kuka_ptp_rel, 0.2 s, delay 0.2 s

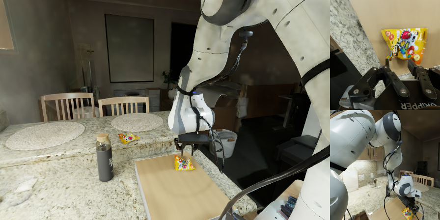R joints 2 36 -10 -133 16 179 16, 527 -122 -22, 15 -12 -98, 59 81 0, 48. Camera -4 403 443, 78 -55 -30, -57 -82 2

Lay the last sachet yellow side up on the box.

PTP_REL {A1 4.18, A2 2.23, A3 -2.68, A4 7.66, A5 -0.15, A6 -7.17, A7 9.02}
GRIP(81.8)
